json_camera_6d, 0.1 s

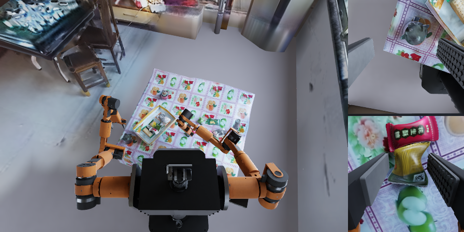R 112 124 1525, 23 26 94, 74 58 -34, 46. L -378 77 1353, 1 51 86, 100 -1 -1, 72. Camera 1418, -2 -49 -87
{"right": {"position": [0.112, 0.124, 1.525], "rotation": [0.632, -0.773, 0.059, 0.739, 0.579, -0.344], "gripper": 0.046}, "left": {"position": [-0.378, 0.077, 1.353], "rotation": [-0.005, -0.860, 0.510, 1.000, -0.010, -0.008], "gripper": 0.072}}

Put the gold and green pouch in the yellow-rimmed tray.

{"right": {"position": [0.112, 0.126, 1.530], "rotation": [0.631, -0.774, 0.059, 0.740, 0.577, -0.344], "gripper": 0.041}, "left": {"position": [-0.378, 0.077, 1.353], "rotation": [-0.005, -0.860, 0.510, 1.000, -0.010, -0.008], "gripper": 0.072}}
